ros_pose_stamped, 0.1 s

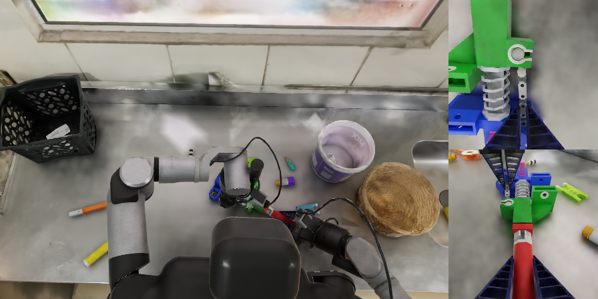R 273 -161 28, 45 78 -43, 86 -50 -1, 24. L 330 1 34, -2 -2 -100, -90 43 1, 9. Camera 7 32 1181, 40 0 -92, 3 -100 1
right_pose: {position: {x: 0.2727, y: -0.1612, z: 0.0279}, orientation: {x: -0.734, y: -0.420, z: -0.462, w: 0.267}}
right_gripper: {position: 0.0240}
left_pose: {position: {x: 0.3297, y: 0.0008, z: 0.0343}, orientation: {x: 0.534, y: -0.846, z: 0.002, w: 0.013}}
left_gripper: {position: 0.0088}

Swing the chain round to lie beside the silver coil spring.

right_pose: {position: {x: 0.2724, y: -0.1611, z: 0.0279}, orientation: {x: -0.735, y: -0.420, z: -0.461, w: 0.267}}
right_gripper: {position: 0.0000}
left_pose: {position: {x: 0.3327, y: -0.0002, z: 0.0353}, orientation: {x: 0.533, y: -0.846, z: 0.006, w: 0.010}}
left_gripper: {position: 0.0000}
